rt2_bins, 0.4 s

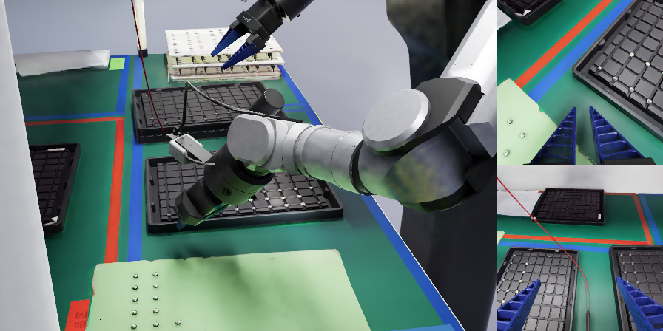R 328 -386 230, 81 11 -58, 12 -99 -2, 103. L 434 -28 46, 46 -53 -71, -75 -66 0, 20. Camera 467 914 616, -14 -89 -44, -99 15 0

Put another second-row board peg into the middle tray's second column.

0 128 128 128 128 128 128 0 131 172 127 128 127 153 204
